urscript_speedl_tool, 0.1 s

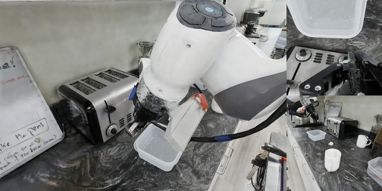R -26 312 332, -29 88 37, -60 13 -79, 6. Camera 447, -1 52 86, 100 3 0

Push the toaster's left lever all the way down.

speedl(in_tool([-0.140, -0.009, 0.014, 0.00, -0.43, 0.15]), a=5)
rq_move(255)
